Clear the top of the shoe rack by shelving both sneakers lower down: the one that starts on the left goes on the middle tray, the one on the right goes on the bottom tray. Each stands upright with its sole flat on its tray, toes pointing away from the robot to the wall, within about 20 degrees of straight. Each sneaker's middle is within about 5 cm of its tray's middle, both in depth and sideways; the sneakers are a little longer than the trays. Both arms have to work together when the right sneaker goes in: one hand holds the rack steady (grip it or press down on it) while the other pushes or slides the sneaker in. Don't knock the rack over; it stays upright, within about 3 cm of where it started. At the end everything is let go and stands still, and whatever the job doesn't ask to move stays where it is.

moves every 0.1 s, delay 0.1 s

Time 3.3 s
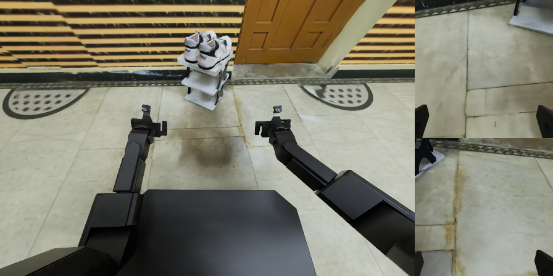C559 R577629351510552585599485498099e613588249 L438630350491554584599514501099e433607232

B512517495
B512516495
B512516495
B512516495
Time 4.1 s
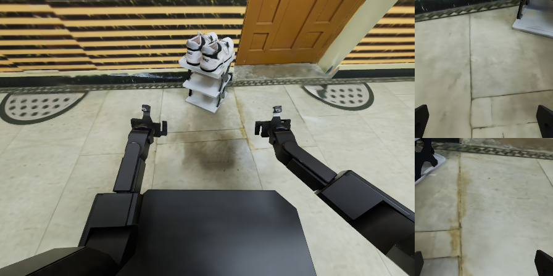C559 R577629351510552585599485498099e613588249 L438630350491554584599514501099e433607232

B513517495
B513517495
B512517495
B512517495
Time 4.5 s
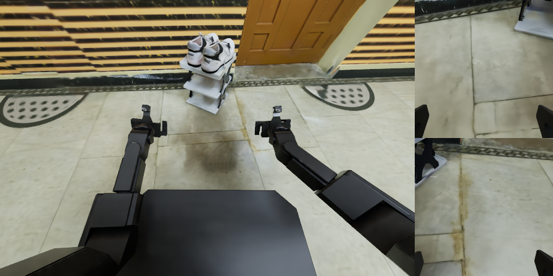C559 R577629351510552585599485498099e613588249 L438630350491554584599514501099e433607232

B512516495
B512516495
B512516496
B512517495
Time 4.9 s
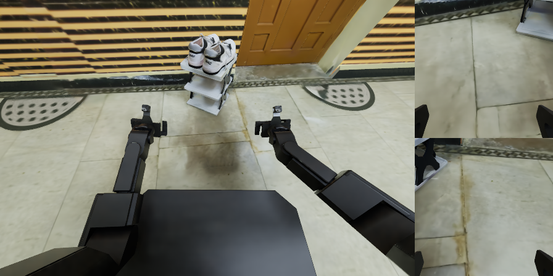C559 R577629351510552585599485498099e613588249 L438630350491554584599514501099e433607232

B512517495
B512517495
B512517495
B512517495
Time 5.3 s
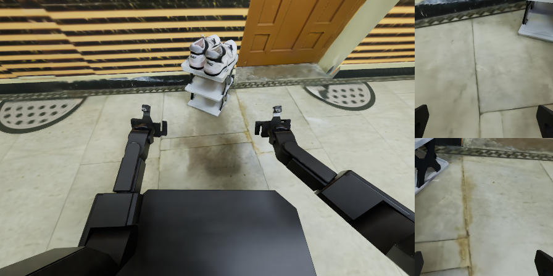C559 R577629351510552585599485498099e613588249 L438630350491554584599514501099e433607232

B512517495
B512517495
B512517495
B512517495
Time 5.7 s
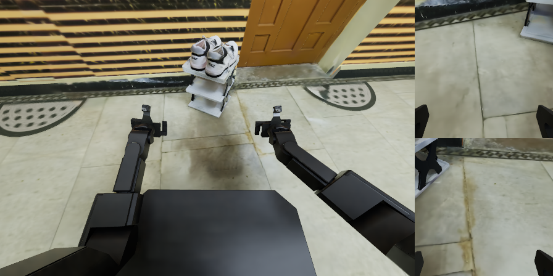C559 R577629351510552585599485498099e613588249 L438630350491554584599514501099e433607232

B512516495
B512516495
B512516495
B512517495
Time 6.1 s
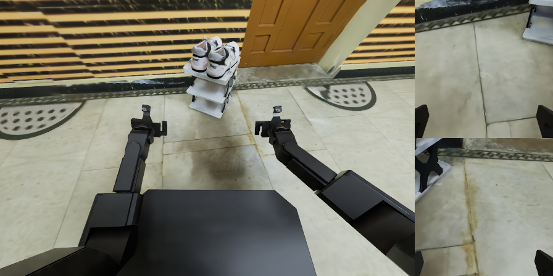C559 R577629351510552585599485498099e613588249 L438630350491554584599514501099e433607232

B512517495
B512517495
B513517495
B513517496
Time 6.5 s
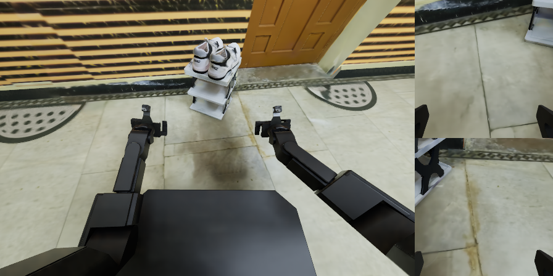C559 R577629351510552585599485498099e613588249 L438630350491554584599514501099e433607232

B513517495
B512517495
B512517495
B512517495
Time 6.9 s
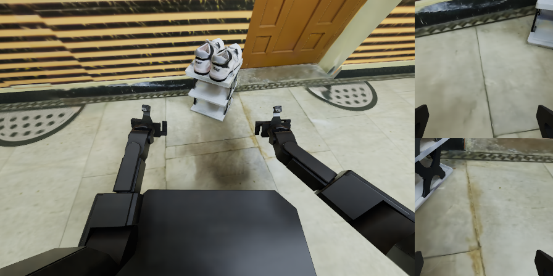C559 R577629351510552585599485498099e613588249 L438630350491554584599514501099e433607232

B512517495
B512517495
B512516495
B512516495
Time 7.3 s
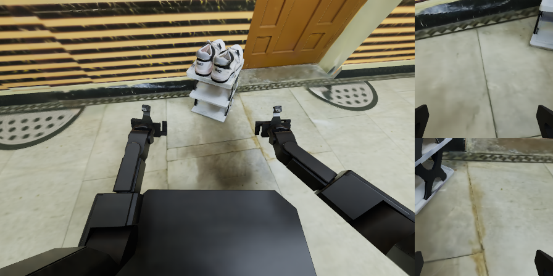C559 R577629351510552585599485498099e613588249 L438630350491554584599514501099e433607232

B512516495
B512517495
B512517495
B512517495
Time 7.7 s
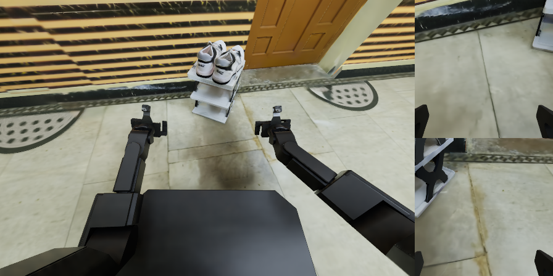C559 R577629351510552585599485498099e613588249 L438630350491554584599514501099e433607232

B512517496
B512517495
B512517495
B512517495
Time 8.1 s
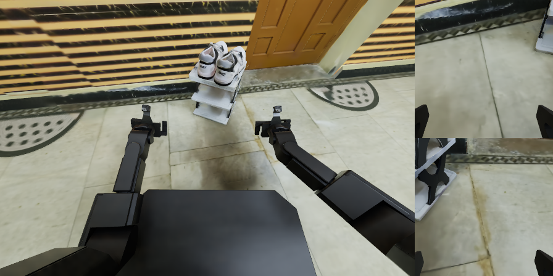C559 R577629351510552585599485498099e613588249 L438630350491554584599514501099e433607232

B512517495
B512517495
B512517495
B512517495
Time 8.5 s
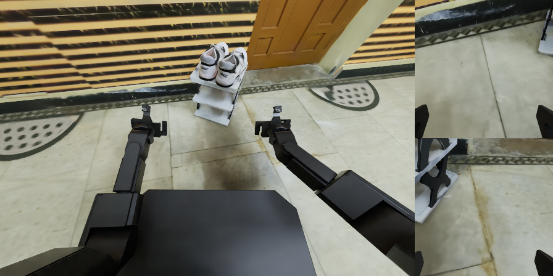C559 R577629351510552585599485498099e613588249 L438630350491554584599514501099e433607232

B512517495
B512516495
B512516495
B512516495
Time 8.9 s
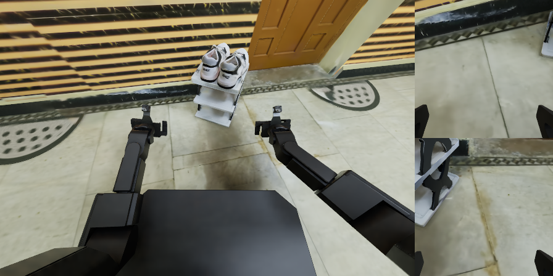C559 R577629351510552585599485498099e613588249 L438630350491554584599514501099e433607232

B512517495
B512517495
B512517495
B512517495
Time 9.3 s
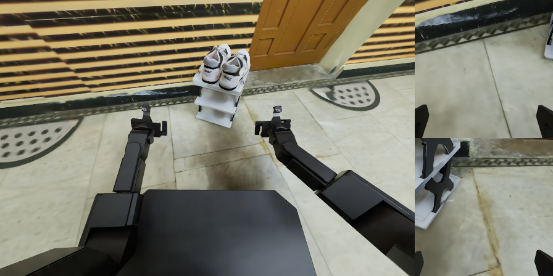C559 R577629351510552585599485498099e613588249 L438630350491554584599514501099e433607232

B512517495
B512517495
B512517495
B512517496
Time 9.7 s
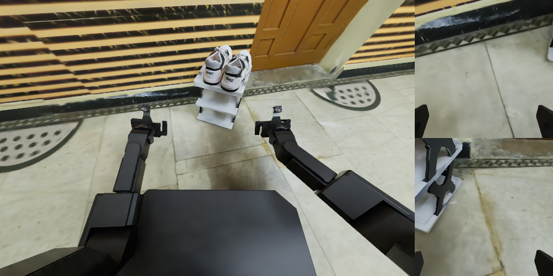C559 R577629351510552585599485498099e613588249 L438630350491554584599514501099e433607232

B512517496
B512517495
B512517495
B512517495
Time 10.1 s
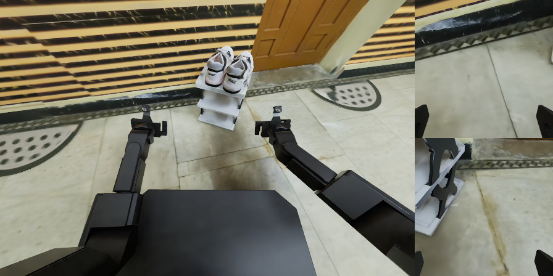C559 R577629351510552585599485498099e613588249 L438630350491554584599514501099e433607232

B512517495
B512517495
B512517495
B512517495
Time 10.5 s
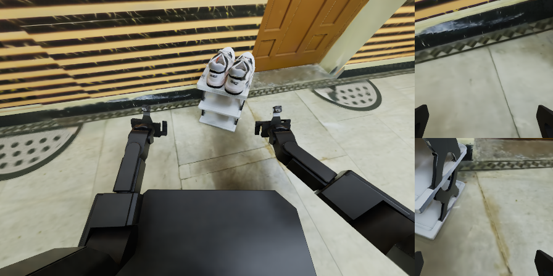C559 R577629351510552585599485498099e613588249 L438630350491554584599514501099e433607232

B512516495
B512516495
B512516495
B512517495
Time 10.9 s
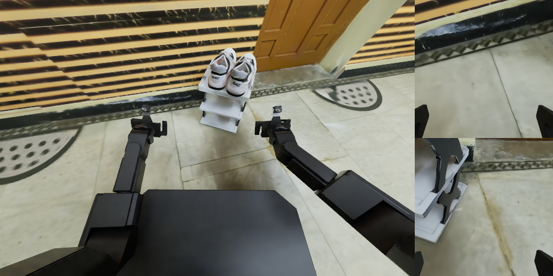C559 R577629351510552585599485498099e613588249 L438630350491554584599514501099e433607232

B512517495
B512517495
B512517495
B512517495
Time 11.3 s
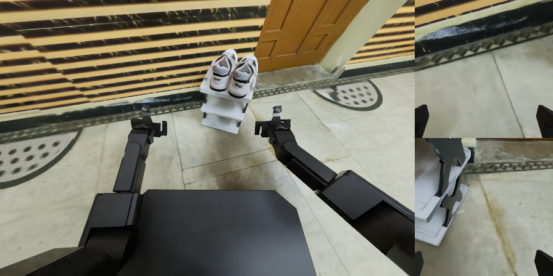C559 R577629351510552585599485498099e613588249 L438630350491554584599514501099e433607232

B512517495
B512517495
B512517495
B512517495
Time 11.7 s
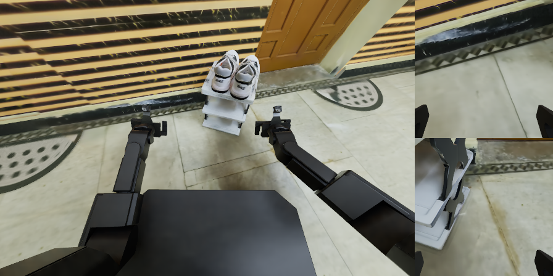C559 R577629351510552585599485498099e613588249 L438630350491554584599514501099e433607232

B512517495
B512517495
B512517495
B512517496
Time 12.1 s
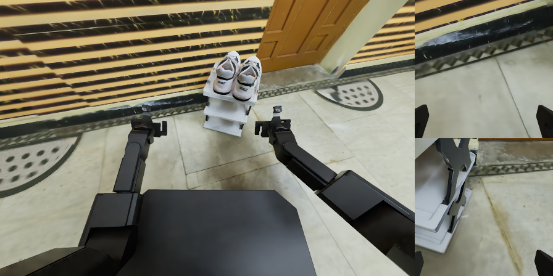C559 R577629351510552585599485498099e613588249 L438630350491554584599514501099e433607232

B512517495
B512517495
B512517495
B512517495
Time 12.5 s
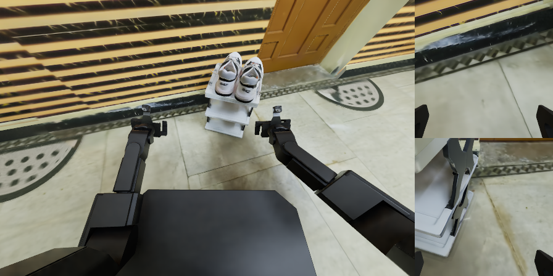C559 R577629351510552585599485498099e613588249 L438630350491554584599514501099e433607232

B512517495
B512517495
B509513497
B506508498
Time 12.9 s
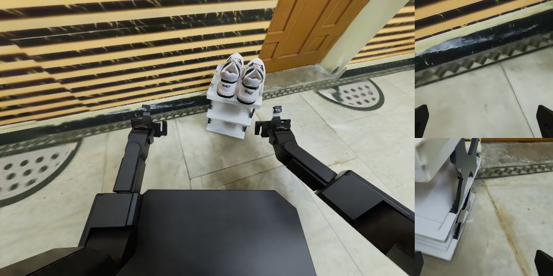C559 R577629351510552585599485498099e613588249 L438630350491554584599514501099e433607232

B504505499
hold
hold
hold
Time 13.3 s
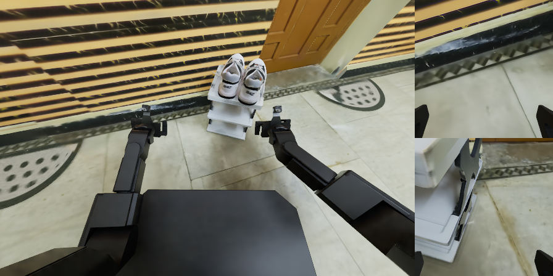C559 R577629351510552585599485498099e613588249 L438630350491554584599514501099e432607232

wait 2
R494491496501501501500 L511497504507508507500
R487483493502502502500 L522493508513515514500
R475472490503502503500 L535496509516523521491
R469470486503502504500 L540498510519527525491
R459466485503501505500 L544501511519528527489
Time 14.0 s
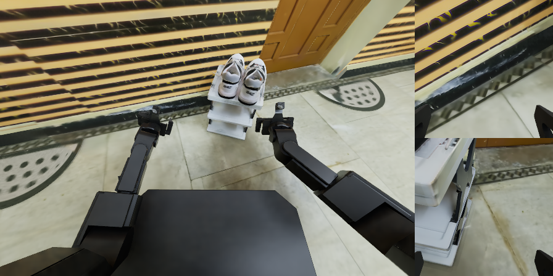C559 R575621349516549586598485490099e611588250 L449624354503530595591538485092e429606234

R458462485503502505500 L545498515521529528494
R454453490505503506500 L548492520523530527490
R453445495506503507500 L546494521523529528494
R454445499507503507500 L546497521521527528491
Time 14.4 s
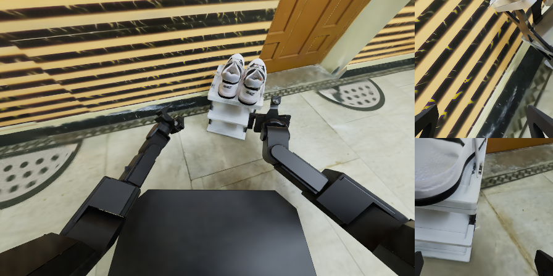C559 R563607343521548585598490482099e605591254 L470619360538503592557578474079e423601246

R460450499506503506500 L546499521520526527494
R465461500504502505500 L540499520518523523492
R471464502504502504500 L535501519515520520500
R478472502503502503500 L530503515512516517495
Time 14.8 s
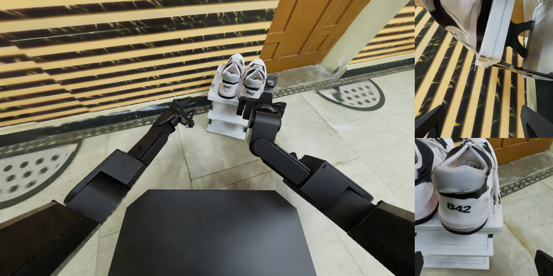C559 R550589343524544587597497475099e594592265 L487615367569495572517598490068e423594265

R481477502503501503500 L530502512509513513500
R490487502 L517503507504507507500
R496494501e491505498 L506504503
R500498500e495504496 L501504499
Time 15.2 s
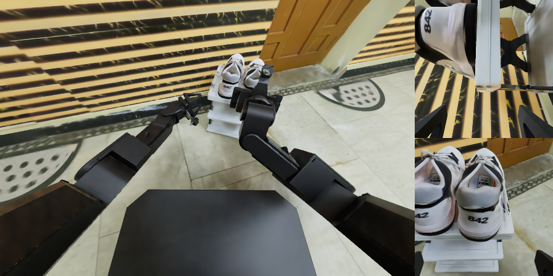C559 R544582344524542588597499474099e587593269 L495615371579498561501600501065e428589276

R500499499 L502503499
R499501498 L502503499
R499500498 L502504499
R499500498 L501503499
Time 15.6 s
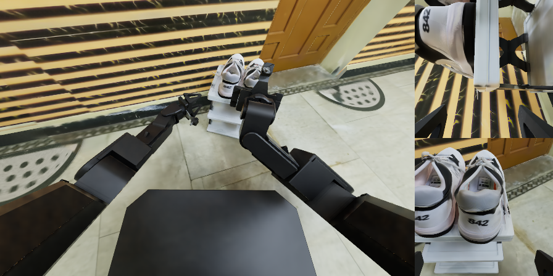C559 R544582344524542588596500473099e587593269 L495615371580499561501600501065e428589276

L502501499
L502499499
L502499499
L502498500
L502499500
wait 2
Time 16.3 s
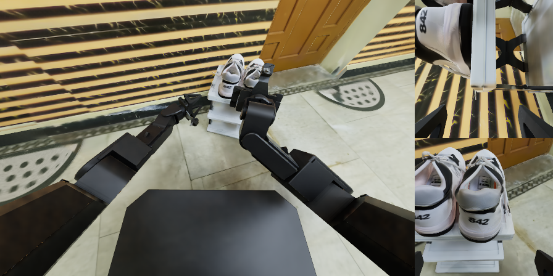C559 R544582343524542588596500473099e587594268 L495616371580499560501600500065e428589276

hold
hold
R501505509498501501500 L503500502
R503511517497502501500 L506500505
R506516529495503500500 L511502507
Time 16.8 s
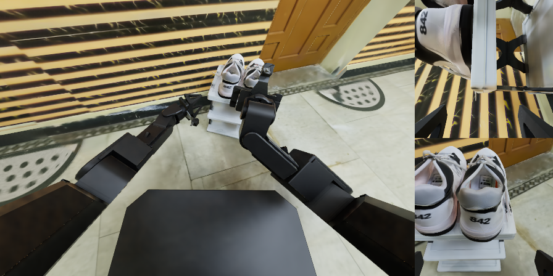C559 R543583344523543587596502474099e586594269 L496616371580499560501600500065e429589277

R510517537493504500500e492494514 L512501511
R514513543490504501500e493489520 L512500513
R515516544486503504500 L513501513
R519507545490502501500 L513501513
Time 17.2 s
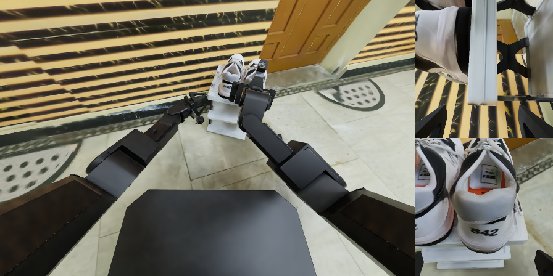C559 R545591359521558579596503472099e583591275 L502616375580498560501600501065e435587281

R520502542494503499500 L512502512
R516503533497502499500 L510501511
R513503529 L508502510
R511503522 L506502509
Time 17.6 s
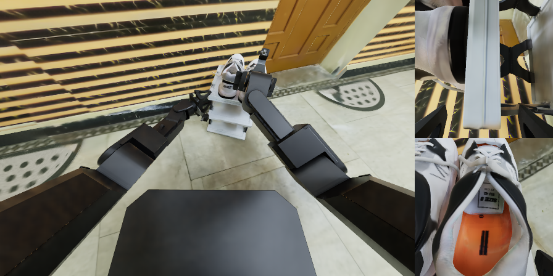C559 R550592371522561576596501471099e583586281 L507616378580498560502600501065e440585286

R509500519 L505502508
R506499512499502500460 L502502505500500501460
R504499507500502500460 L499501503500500501460
R502499504500501499460 L497501502500500500460
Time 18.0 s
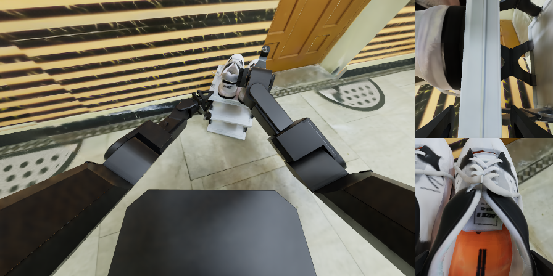C559 R552592376523561576595501470084e582584283 L510616380580498560501600501041e444584288

R502500503500500499460 L497501502499500500468
R502500503499500500460 L498502502499499500468
R503500503499501499460 L498501501499499500468
R503491498497500500490 L498501501
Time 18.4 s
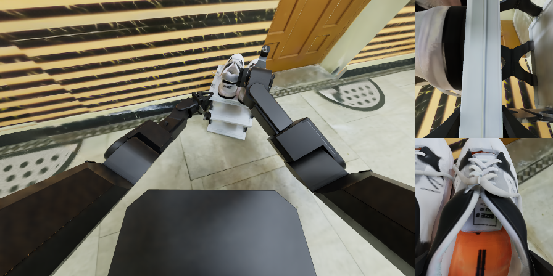C559 R552592376523561576595501470082e582584284 L510616380580498559501600502032e444583289

R503482493495500501490 L498501501
R500475480497496501490 L498500501
R499473470500492500490 L498501500
R494474458503485499490
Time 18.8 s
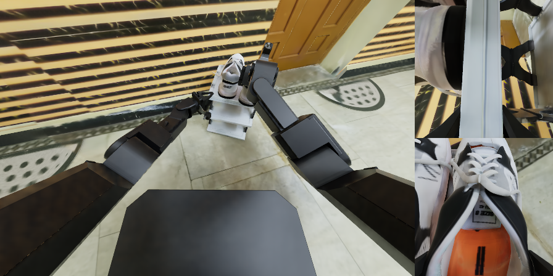C559 R553589371520570569596501471082e586582284 L510616380580498559501600501032e444583289

R489478450504480500490
R484482440504483501490
R482486435503489500490e525501479
R475491433504492501490e513503481
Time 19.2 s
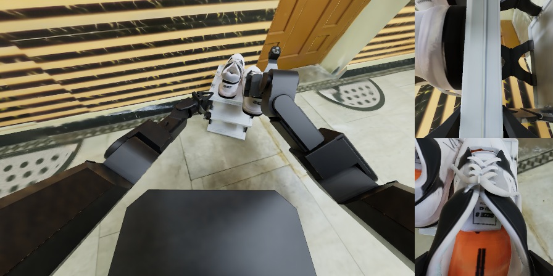C559 R550585351508570571599500489082e597584275 L510616380580498560501600501032e444583289

R483487459504494500490
R483508456502496502490 Le506492503
R491504470
R488500478498496502490e496502484 Le510486504
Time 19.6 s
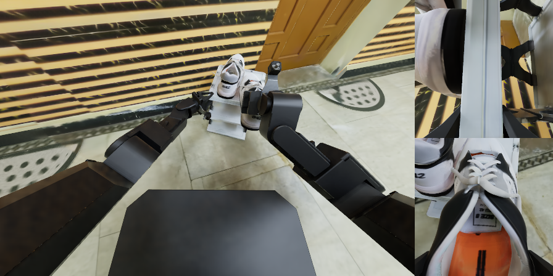C559 R546589332506568573600499492082e599588268 L510617381580498559501600501032e445582290

R493483496e495493496 L498501501
R495477499503498501490
R497477498502500502490
R491485471502501504490e428547431 Le508490503
